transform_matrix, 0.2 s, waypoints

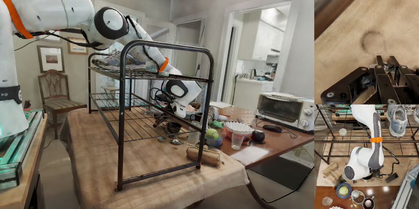R 636 165 16, -37 50 -78, 81 58 -1, 17. Camera 201 -661 358, 45 86 -23, 89 -45 7
matrix: -0.450 0.812 -0.371 0.636 0.637 0.583 0.504 0.165 0.626 -0.009 -0.780 0.016; gripper: 0.017

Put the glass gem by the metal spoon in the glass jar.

matrix: -0.450 0.812 -0.372 0.641 0.636 0.583 0.505 0.157 0.627 -0.009 -0.779 0.029; gripper: 0.000
